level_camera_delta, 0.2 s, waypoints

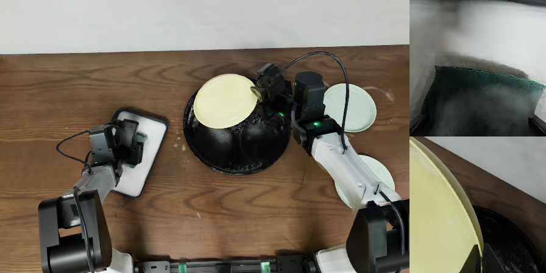R 143 699 405, -55 48 68, 75 -8 66, 4. L -225 878 311, 16 78 61, 97 -1 -24, 58. Camera 909, 1 94 35, 100 -1 0

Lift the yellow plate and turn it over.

R500500500500500500496 L500500500500500500528
